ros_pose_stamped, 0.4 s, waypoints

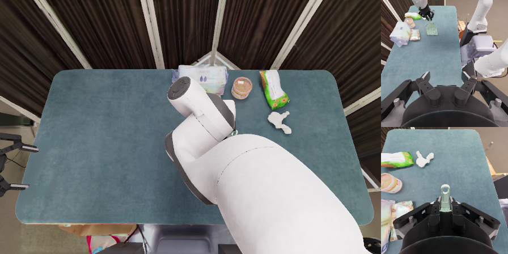R 485 -161 147, -5 -48 -88, -100 4 3, 20. L 325 378 319, 1 -56 -83, -100 -3 0, 85. Camera 234 -36 850, 37 0 -93, 2 -100 0
right_pose: {position: {x: 0.4849, y: -0.1614, z: 0.1467}, orientation: {x: 0.673, y: -0.697, z: 0.162, w: 0.189}}
right_gripper: {position: 0.0204}
left_pose: {position: {x: 0.3248, y: 0.3776, z: 0.3191}, orientation: {x: 0.685, y: -0.667, z: 0.210, w: 0.205}}
left_gripper: {position: 0.0850}

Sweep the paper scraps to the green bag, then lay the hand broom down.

right_pose: {position: {x: 0.4886, y: -0.2362, z: 0.1471}, orientation: {x: 0.756, y: -0.607, z: 0.189, w: 0.154}}
right_gripper: {position: 0.0000}
left_pose: {position: {x: 0.3250, y: 0.3768, z: 0.3191}, orientation: {x: 0.685, y: -0.666, z: 0.209, w: 0.206}}
